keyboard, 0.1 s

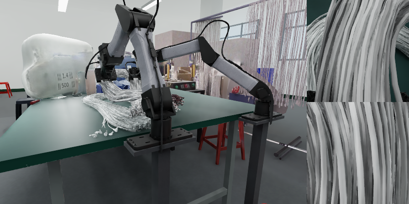R -108 85 1087, -43 49 76, 89 8 45, 74. L -273 83 1001, -35 47 81, 90 -8 44, 56. Camera 229, 0 20 98, 100 0 0

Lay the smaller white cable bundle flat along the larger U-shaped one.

R> a1 f5 w1 x39 L> a1 f5 w1 x39
